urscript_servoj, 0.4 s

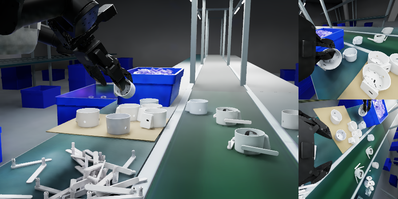R joints -47 -35 67 -127 -98 55 -53, 325 65 186, 35 49 -79, 78 -63 -5, 92. L joints 61 29 29 -131 -44 36 -21, 238 584 140, 61 48 -63, -57 -29 -77, 7. Camera 592 -801 319, -18 97 -18, 98 19 0
servoj([-0.8245, -0.6130, 1.1680, -2.2157, -1.7045, 0.9590, -0.9197]) # right
rq_move(1) # right
servoj([1.0708, 0.5065, 0.4980, -2.2935, -0.7746, 0.6233, -0.3715]) # left
rq_move(235) # left

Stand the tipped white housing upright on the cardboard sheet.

servoj([1.0987, 0.4749, 0.5754, -2.3132, -0.6284, 0.5402, -0.4341]) # left
rq_move(255) # left
